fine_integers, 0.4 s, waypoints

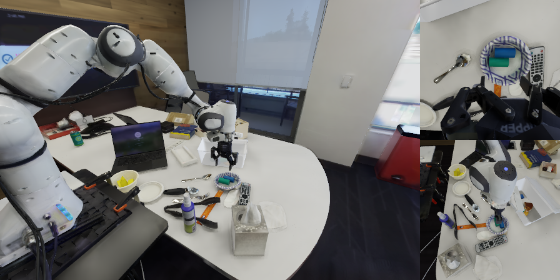R 589 -303 127, -2 2 -100, 6 -100 -2, 74. Camera -55 -627 654, 75 47 -46, 52 -85 -2
58873,-30346,12670,-31190,-985,224,7425

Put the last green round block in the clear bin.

59457,-30926,12047,-31339,-957,20,7474
